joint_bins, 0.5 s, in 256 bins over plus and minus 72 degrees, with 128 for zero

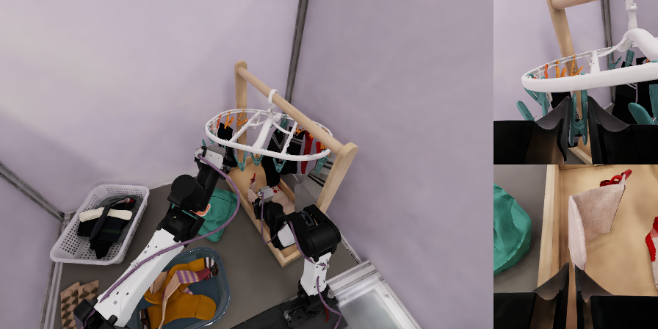R joints 2 104 27 67 -4 2, 432 -282 65, 98 9 -19, 8 -100 -6, 4. L joints -52 115 117 17 -9 16, 410 -155 468, 70 -64 32, -61 -77 -20, 17. Camera -59 -41 916, 63 -26 -73, -38 -92 0

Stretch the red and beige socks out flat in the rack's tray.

133 118 128 110 148 162 0 128 128 128 128 128 128 35
